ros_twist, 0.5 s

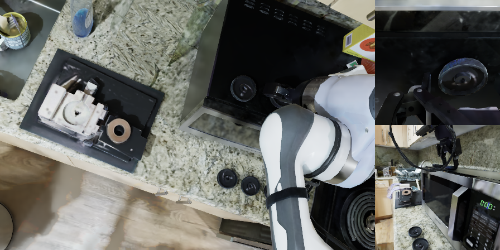R 672 -211 313, 31 -11 -94, 30 96 -1, 82. Camera 452 208 1006, 21 -25 -95, -5 -97 24

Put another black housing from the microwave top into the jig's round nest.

twist: {linear: {x: -0.001, y: 0.000, z: 0.000}, angular: {x: 0.00, y: 0.00, z: 0.00}}
gripper: {position: 0.082}
